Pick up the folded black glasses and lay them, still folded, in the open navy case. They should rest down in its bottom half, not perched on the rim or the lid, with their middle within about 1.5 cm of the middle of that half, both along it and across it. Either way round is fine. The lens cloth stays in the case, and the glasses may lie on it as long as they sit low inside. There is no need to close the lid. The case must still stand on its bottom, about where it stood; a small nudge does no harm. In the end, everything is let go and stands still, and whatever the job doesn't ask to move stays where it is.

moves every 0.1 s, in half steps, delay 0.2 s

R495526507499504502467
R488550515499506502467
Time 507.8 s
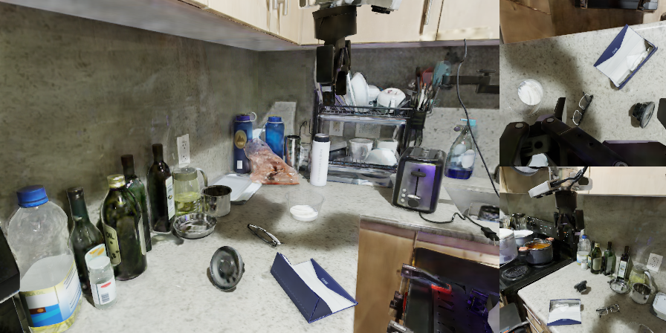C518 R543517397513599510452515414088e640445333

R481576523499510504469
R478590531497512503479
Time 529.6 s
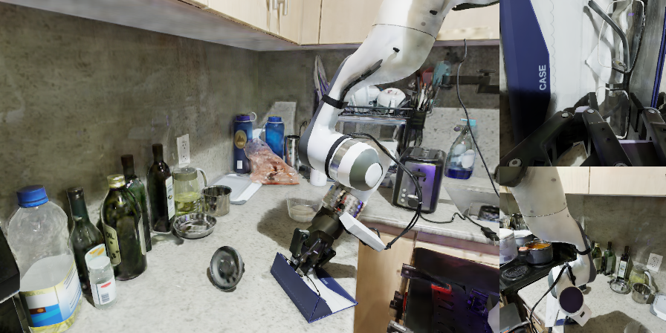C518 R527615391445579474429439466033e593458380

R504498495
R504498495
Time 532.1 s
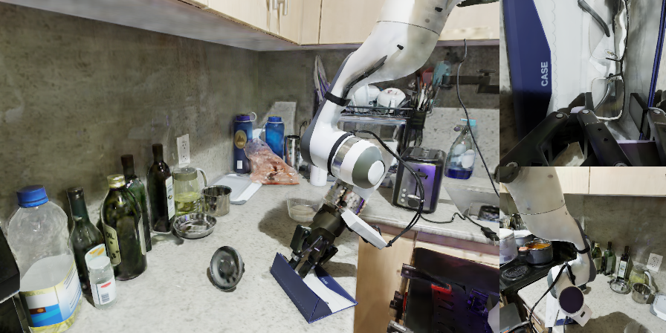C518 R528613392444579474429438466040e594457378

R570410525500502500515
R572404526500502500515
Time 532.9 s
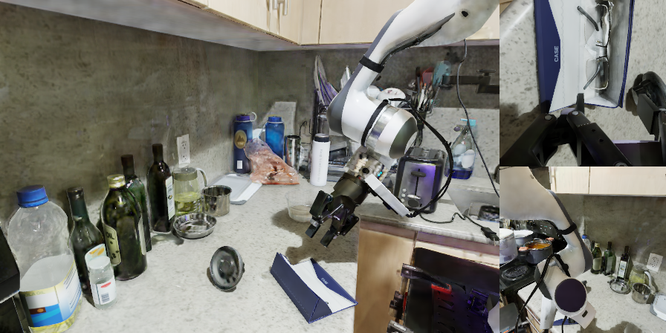C518 R539596398444578474429438466055e608447362

R506502502
R503500503
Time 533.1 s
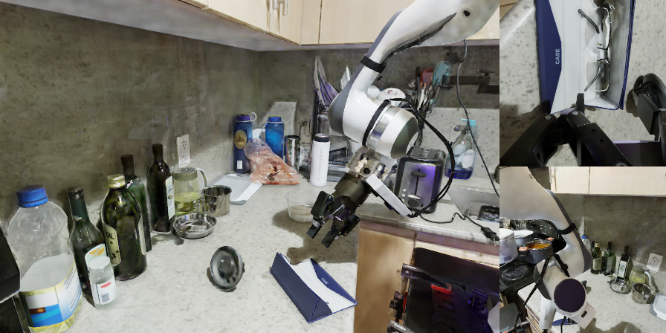C518 R540596397444579474429438466055e609447362

hold
hold
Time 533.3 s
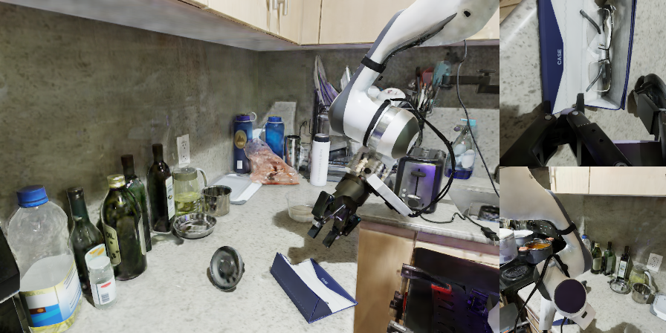C518 R541596397444579474429438466055e609447362

hold
hold
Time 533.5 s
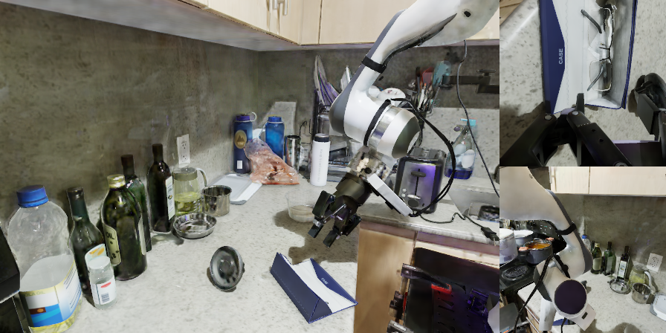C518 R541596398444579474429438466055e609447362

hold
hold
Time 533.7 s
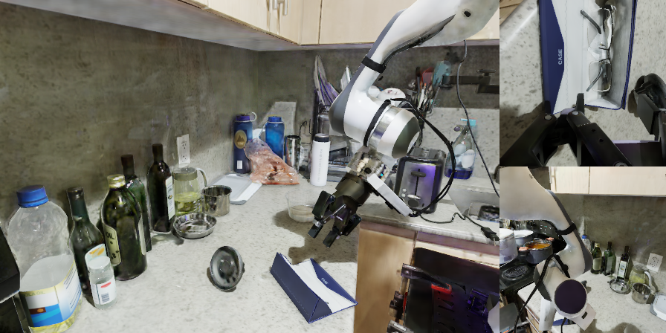C518 R541596397444579473429438466055e609447362

hold
hold
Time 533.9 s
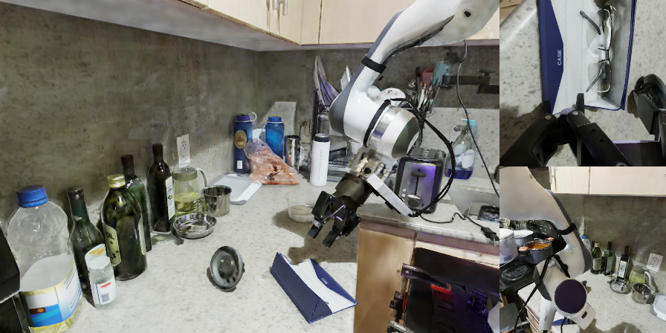C518 R541596397444579473429438466055e609447362

hold
hold
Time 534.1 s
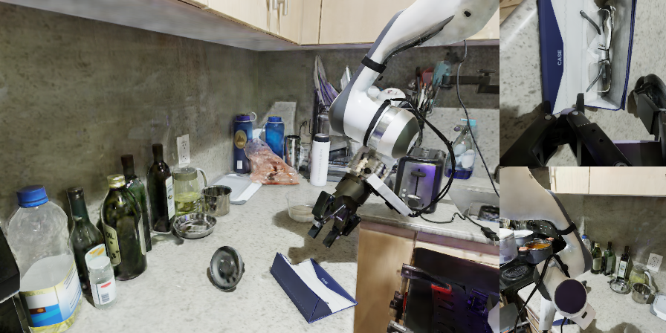C518 R541596397444579473429438466055e609447362

hold
hold
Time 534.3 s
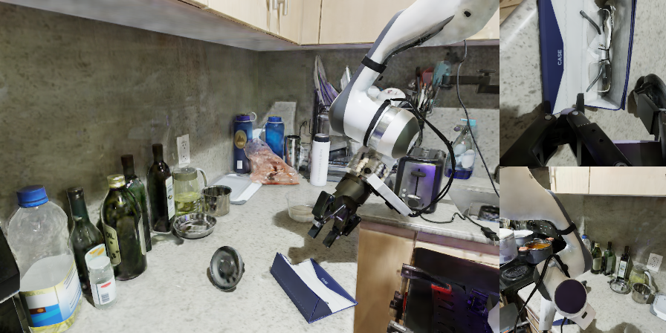C518 R541596397444579473429438466055e609447362

hold
hold
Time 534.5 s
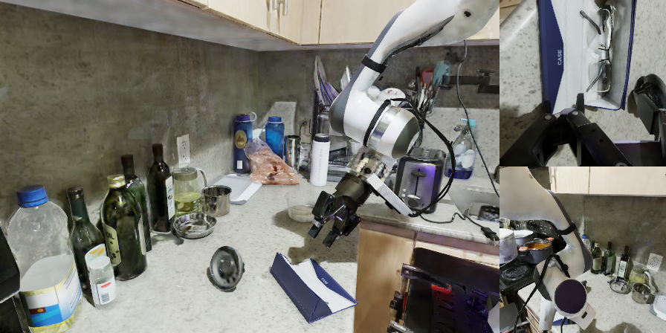C518 R541596397444579473429438466055e609447362

hold
hold
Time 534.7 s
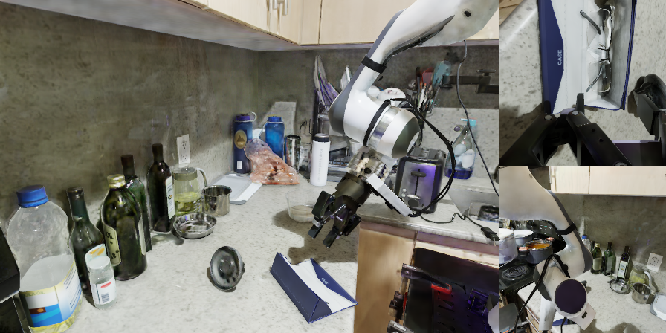C518 R541596397444579473429438466055e609447362

hold
hold
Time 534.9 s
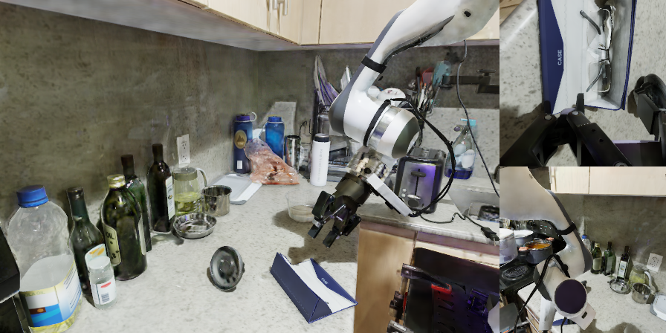C518 R541596397444579473429438466055e609447362

done
